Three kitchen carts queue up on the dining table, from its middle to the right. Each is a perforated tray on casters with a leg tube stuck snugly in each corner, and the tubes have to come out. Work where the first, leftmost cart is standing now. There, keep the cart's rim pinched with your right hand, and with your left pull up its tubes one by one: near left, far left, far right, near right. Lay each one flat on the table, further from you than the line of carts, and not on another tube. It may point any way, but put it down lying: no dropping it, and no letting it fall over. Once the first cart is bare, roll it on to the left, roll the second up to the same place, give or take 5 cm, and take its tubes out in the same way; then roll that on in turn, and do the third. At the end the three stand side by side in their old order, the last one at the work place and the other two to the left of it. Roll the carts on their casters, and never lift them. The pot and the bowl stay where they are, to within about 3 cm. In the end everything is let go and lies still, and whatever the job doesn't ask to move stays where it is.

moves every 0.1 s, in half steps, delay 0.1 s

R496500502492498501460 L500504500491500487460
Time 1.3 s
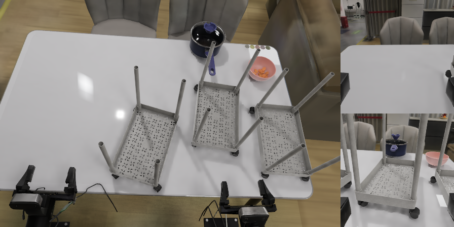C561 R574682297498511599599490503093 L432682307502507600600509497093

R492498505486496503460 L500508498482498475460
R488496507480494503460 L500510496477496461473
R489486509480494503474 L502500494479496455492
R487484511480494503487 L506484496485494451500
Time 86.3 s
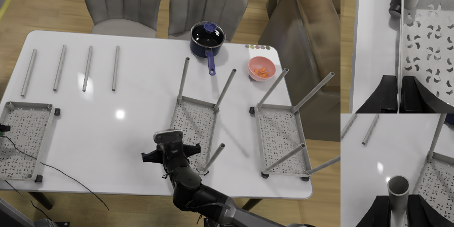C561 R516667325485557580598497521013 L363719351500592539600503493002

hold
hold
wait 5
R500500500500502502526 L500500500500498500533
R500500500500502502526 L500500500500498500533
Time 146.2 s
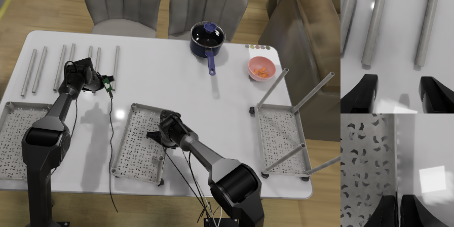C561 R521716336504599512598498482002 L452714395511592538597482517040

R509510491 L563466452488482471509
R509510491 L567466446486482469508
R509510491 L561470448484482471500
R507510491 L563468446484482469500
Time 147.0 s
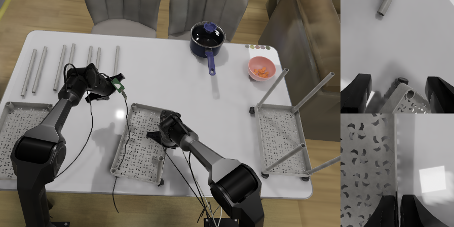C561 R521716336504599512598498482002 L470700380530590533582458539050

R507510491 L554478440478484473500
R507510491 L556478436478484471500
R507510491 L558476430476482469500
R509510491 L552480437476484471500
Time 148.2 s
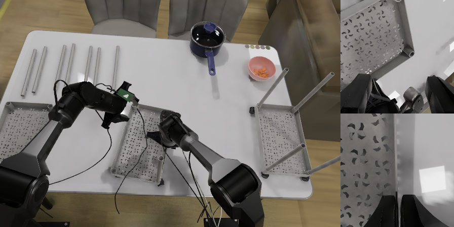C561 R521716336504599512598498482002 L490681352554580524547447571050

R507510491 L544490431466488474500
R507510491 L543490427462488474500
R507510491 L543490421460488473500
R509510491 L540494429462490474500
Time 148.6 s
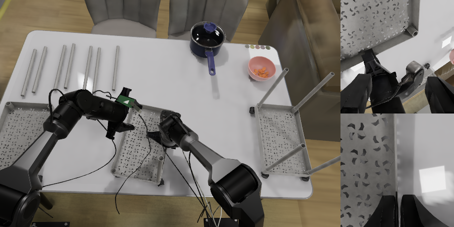C561 R521716336504599512598498482002 L494675342562576521534450580050

R509510491 L539492425460490475500
R509510491 L539490419456488473500
R507510491 L535496428458492477500
R507510491 L535494426456492475500
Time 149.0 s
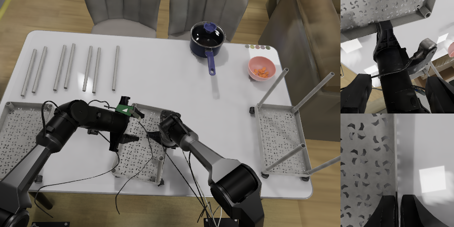C561 R521716336504599512598498482002 L497670331569571517522457588050

R507510491 L535492420452492475500
R507510491 L533494428454494477500
R509510491 L535494426454494477500
R509510491 L535494428454496477500
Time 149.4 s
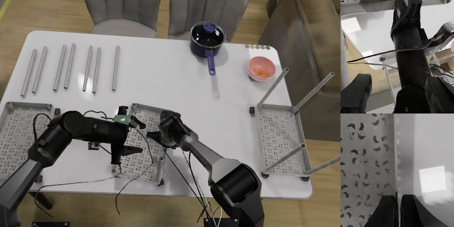C561 R521716336504599512598498482002 L500666321575565513512467594050

R507510491 L534496432454496477500
R507510491 L531500448461498483500
R509510491 L529502456463500484500
R509510491 L529504460463502486500
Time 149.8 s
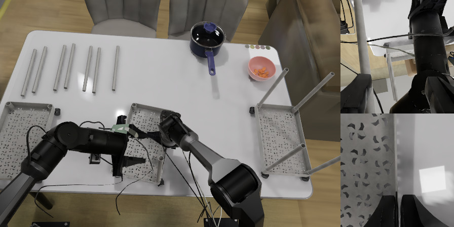C561 R521716336504599512598498482002 L501663313579560510505476597050

R509510491 L528504462463502486500
R507510491 L528506464465502486500
R507510491 L526506468467502488500
R507510491 L526506470467504488500
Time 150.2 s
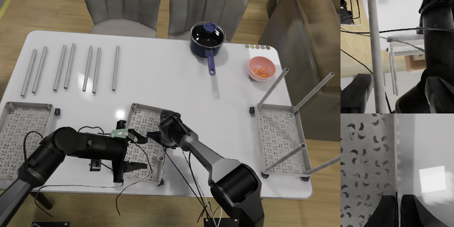C561 R521716336504599512598498482002 L502661308582557508503482598050

R507510491 L526506472467504488500
R507510491 L526506472467504488500
R509510491 L524508474469504490500
R509510491 L525510480471504492500
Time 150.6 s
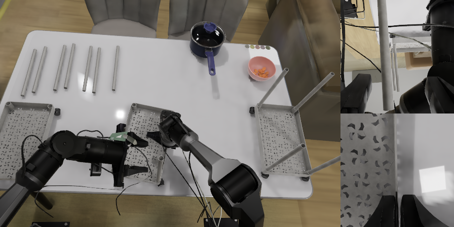C561 R521716336504599512598498482002 L503660306583555507501486599050

R509510491 L523512486474504494500
R507510491 L523512488474504494500
R507510491 L521512491474504494500
R507510491 L521512491476506494500
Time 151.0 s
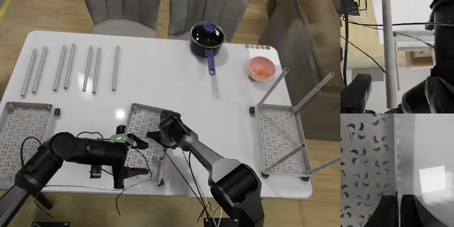C561 R521716336504599512598498482002 L503659305584554506501487599050

R507510491 L520514493478506495500
R509510491 L514510497486504497500
R509510491 L508504497492502499500
R507510491 L504500498
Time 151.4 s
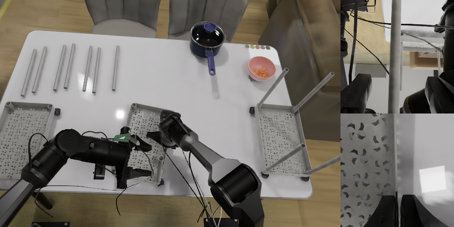C561 R521716336504599512598498482002 L505661304585553500502497600050

R507510491
R507510491
R509510491
R509510491
R507510491
R507510491
R507510491 L524498498500504500500
R507510491 L546498497500508500500
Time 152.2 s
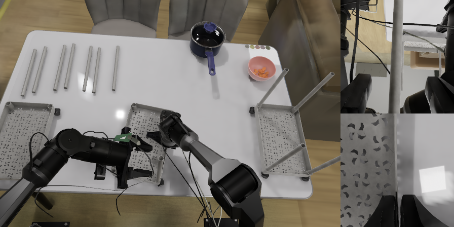C561 R521716336504599512598498482002 L506661303585553498503498600050

R509510491 L542498499
R509510491 L532500504502502500489
R509510491 L529498508504500500489
R507510491 L519498509504498500460
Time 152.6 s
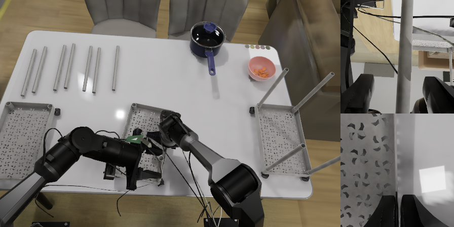C561 R521716336504599512598498482002 L513661301585553492509500600043

R507510491 L509498509504496500460
R507510491 L501498510504496500475
R509510491 L500498506504496500487
R509510491 L498498506504496500488
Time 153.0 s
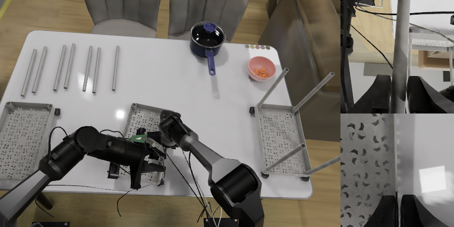C561 R521716336504599512598498482002 L515661302585553493509499600013

R507510491 L498498506504496500488
R507510491 L498490504
R507510491 L498482502
R509510491 L498470502
R507510491 L498460502
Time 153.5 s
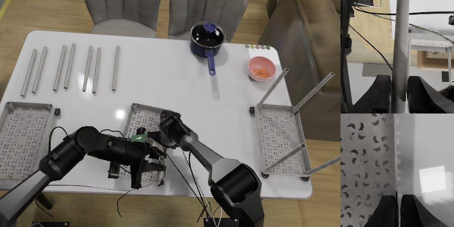C561 R521716336504599512598498482002 L515661303584553494508499600013

R507510491 L498452500
R507510491 L498456496
R509510491 L496470496
R509510491 L496482496
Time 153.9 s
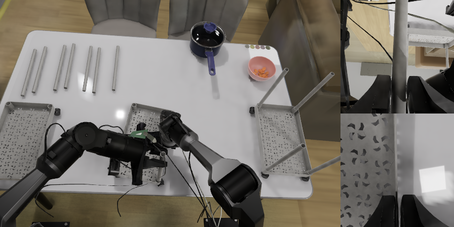C561 R521716336504599512598498482002 L515655304585553495506499600013

R507510491 L494490496
R507510491 L494492496
R507510491 L496492496
R509510491 L496492498
R509510491 L496494498
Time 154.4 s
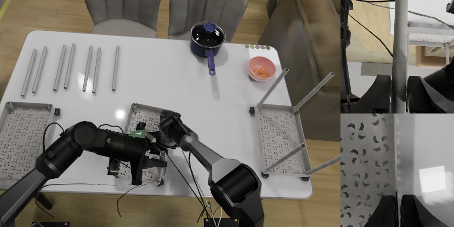C561 R521716336504599512598498482002 L515654303585553495507499600013

R507510491 L498496498
R507510491
R507510491
R509510491
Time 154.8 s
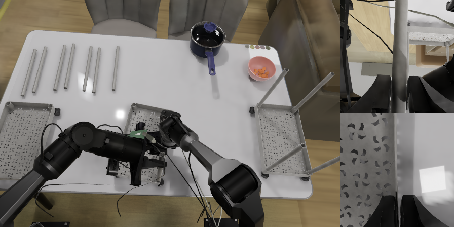C561 R521716336504599512598498482002 L515654303585553495507498600013

R509510491
R507510491
R507510491 L485492515514502507490
R507510491 L468484530529502512490
R507510491 L453488549539502521490
R509510491 L446498562544500527490
R509510491 L449510573542500529490
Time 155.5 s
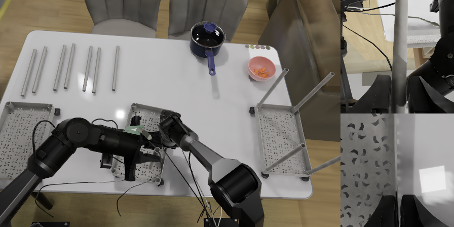C561 R521716336504599512598498482002 L510652307581559501510484598013

R507510491 L453520581538502530490
R507510491 L466522570529502522490
R507510491 L473528574527504522490
R509510491 L475530582528508524490
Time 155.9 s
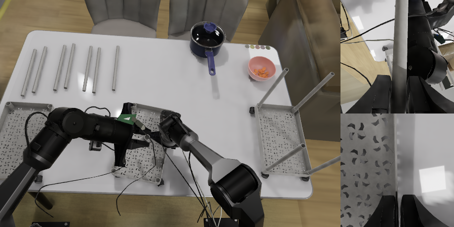C561 R521716336504599512598498482002 L503654317572568512515468593013

R509510491 L477528584528508524490
R507510491 L478532588528510524490
R507510491 L478532590528512524490
R507510491 L478532590528512524490
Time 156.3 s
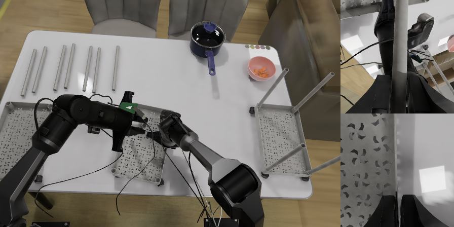C561 R521716336504599512598498482002 L500658329565574517524459588013

R509510491 L478534590530514524490
R509510491 L480534589530516526490
R507510491 L480532591530516526490
R507510491 L478532594532514526490
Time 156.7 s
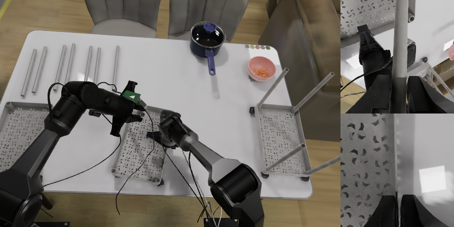C561 R521716336504599512598498482002 L498665342558579520536453581013

R507510491 L478534594532514526490
R509510491 L478530592532514526490
R509510491 L476528594534514526490
R507510491 L474526594536516526490
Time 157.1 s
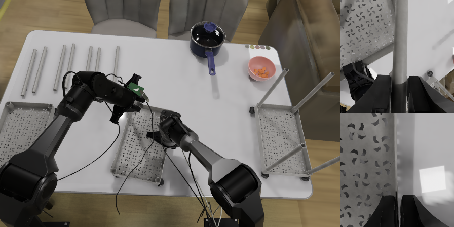C561 R521716336504599512598498482002 L496673354550584522549451572013

R507510491 L474520590536516526490
R507510491 L472520590536516528490
R509510491 L472518592538516530490
R507510491 L472512586538514528490
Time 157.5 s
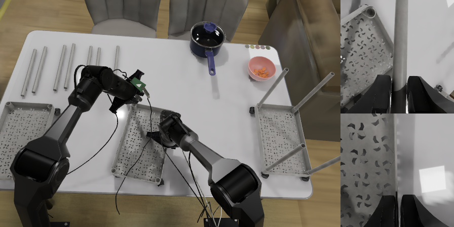C561 R521716336504599512598498482002 L494682366542587526562451561013

R507510491 L468512586538516528490
R507510491 L466510588538518530490
R509510491 L467502582538516528490
R509510491 L465500582538518532490
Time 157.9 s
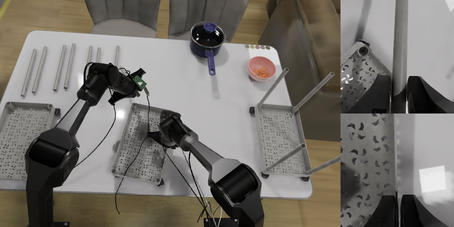C561 R521716336504599512598498482002 L491691377534589531573454550013

R507510491 L462500587540520533490
R507510491 L465490576538518530490
R507510491 L461490579538518532490
R509510491 L459488585540520535490
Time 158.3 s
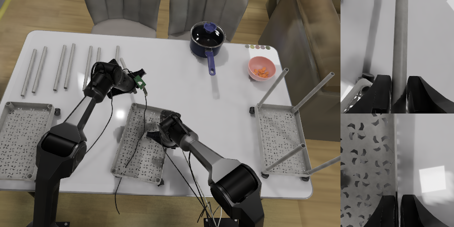C561 R521716336504599512598498482002 L487700386526590536583460538013

R509510491 L463478575538518532490
R507510491 L459478577538520536490
R507510491 L457476581541522537490
R507510491 L464466568538518530490
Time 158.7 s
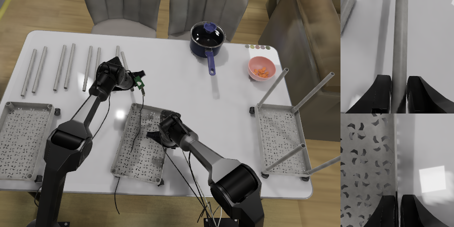C561 R521716336504599512598498482002 L483708395518590540592470526013

R507510491 L462462565536518532490
R509510491 L464456564536518530490
R509510491 L466450564538518530490
R507510491 L469446554534514526490
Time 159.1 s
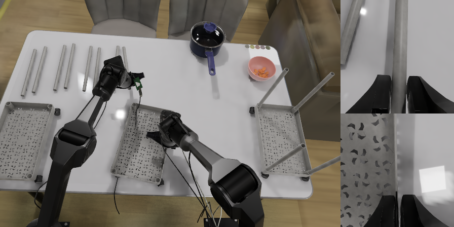C561 R521716336504599512598498482002 L479714401512589545597480515013

R507510491 L471440550534514524490
R507510491 L473436548534514524490
R509510491 L475432548533512522490
R509510491 L475430548531512520490
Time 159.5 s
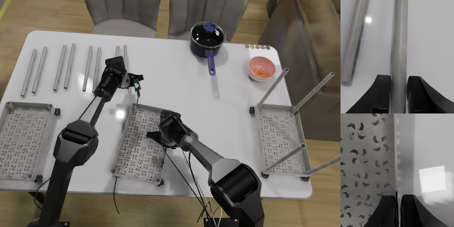C561 R521716336504599512598498482002 L477718405507588547599487508013

R507510491 L475430546531512520490
R507510491 L475430544531512522490
R509510491 L473430540529510522490
R509510491 L476424538529508516490
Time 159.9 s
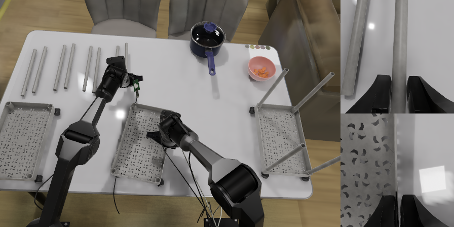C561 R521716336504599512598498482002 L475720407505587550600493503013

R507510491 L480420533527506512490
R507510491 L482418531527504510490
R507510491 L482418531527504510490
R509510491 L484418529527504510490
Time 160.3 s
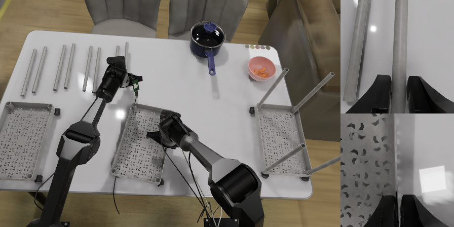C561 R521716336504599512598498482002 L475721408504586551600494501013

R509510491 L484418527527504510490
R507510491 L486426525523504509490
R507510491 L489444519516502507490
R507510491 L493470510508500503490
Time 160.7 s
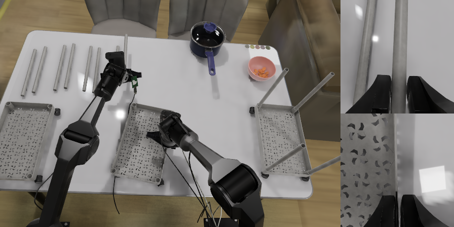C561 R521716336504599512598498482002 L473713412502582557600498499013

R509510491 L496490502
R509510491
R507510491
R507510491
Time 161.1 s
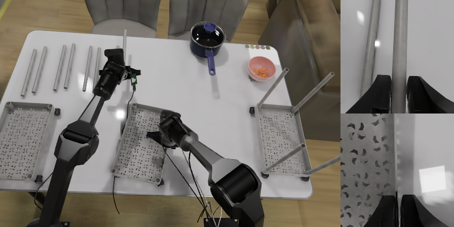C561 R521716336504599512598498482002 L472711412501580559600499499013

R507510491
R509510491 L502526500496500502490
R509510491 L500548498494500502490
R507510491 L500574494488500505490
R507510491 L499592492484500505490
R507510491 L499592490484500503490
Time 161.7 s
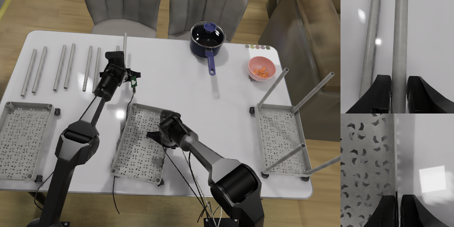C561 R521716336504599512598498482002 L472716412500582557600501499013

R509510491 L497582488486500503490
R509510491 L499556488490500503490
R507510491 L499538492492500501490
R507510491 L502526494
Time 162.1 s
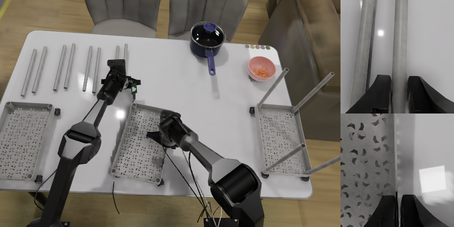C561 R521716336504599512598498482002 L471727410499585552600502498013

R507510491 L502518496
R509510491496500498532 L500514494496500500514
R509510491496500498532 L500512494496500500509
R506504494498500498522 L500512494496498500505
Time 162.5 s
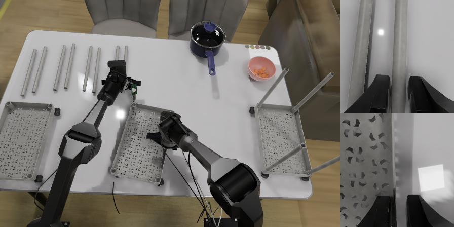C561 R522719335506599510598496482021 L471729410499585552600503498019

R500488504 L502508496
R500488504 L502508496
R498490504 L500508494
R500490504 L498510494
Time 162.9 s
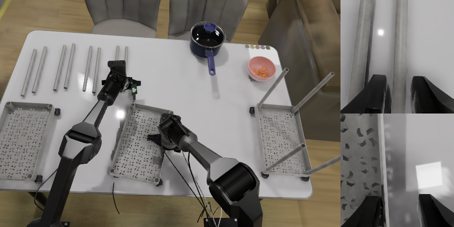C561 R522719334506599508598495482033 L472728410499585552600502498022

R500474504506500502500 L500504494
R500460504508500499500 L500494494500500500500
R500438506514500499500 L499484492504500500500
R500422506520500497500 L499476492508500501500
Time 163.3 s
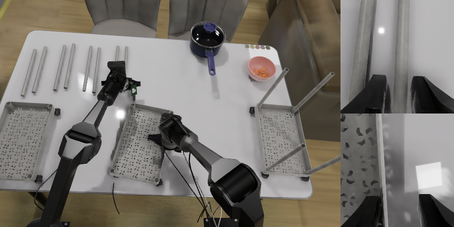C561 R523717334507599509598495481034 L471729409498586551600503499022

R516414503520498503500 L501466492512500499500
R536416500518498507500 L505458490516502499500
R534440500512498505500 L510464493514502499500
R546452499509498507511 L511466489512504499508
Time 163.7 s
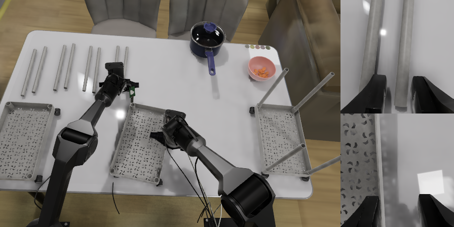C561 R525706333506598517598498481034 L469726407497585553600503501022

R558454494509496511511 L511466483508504499508
R560454492509496513506 L511468481506506500505
R562452494511494517507 L513468479506506500500
R562454494513494519506 L512470475506506500500
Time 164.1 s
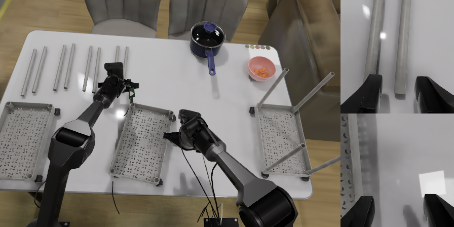C561 R536699329502598518598502482046 L470722404497583555600504500029

R566456492513494519500 L512472471506506500500
R542470501511496513500 L511480481506504498500
R542472499513496513500 L511480481504506498500
R550470497517496515500 L510482475504506500500
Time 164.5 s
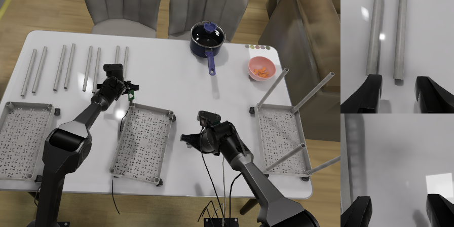C561 R546694326494598521598510484050 L470718399498583556600503498030

R564466492519496515500 L512482467502506500500
R546472501517496513500 L514484475502506500500
R546474501519498511500 L512486475502506500500
R554472499521500511500 L512486469502506500500
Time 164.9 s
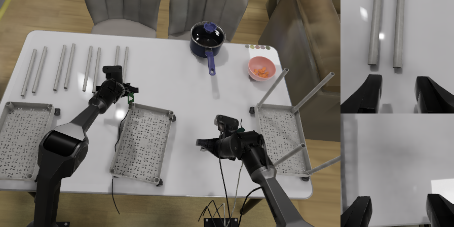C561 R556690321487596526598517487050 L470715395499583556600504497030

R566468494525500510500 L512486461500508500500
R544476503520500507500 L512490473500506500500
R544476501522500505500 L512492471500508500500
R554474499526500502500 L514496461498508500500
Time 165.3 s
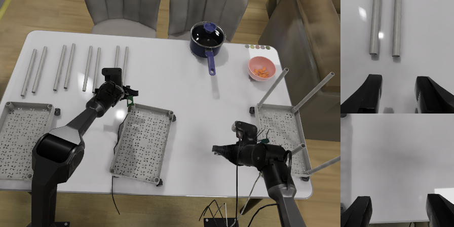C561 R566686317484593534597521489050 L471712389500583556600504495030

R560470496528502500500 L515498457498508500500
R564468496530502496500 L517498451496510500500
R568468494532504494500 L519500447496510500500
R558472496528502494500 L515502453496510500500
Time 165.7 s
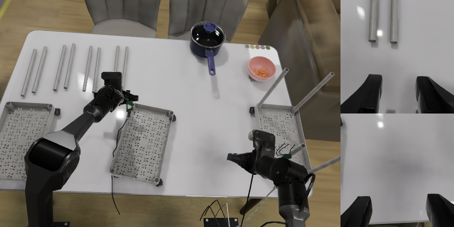C561 R576682312487588546598520491050 L471709382501584555600504492030

R560470496530504492500 L517506449496510500500
R566468494531504488500 L518510443494512500500
R554472500525504490500 L517514453494510500500
R556470502525506488500 L519516451492510503500
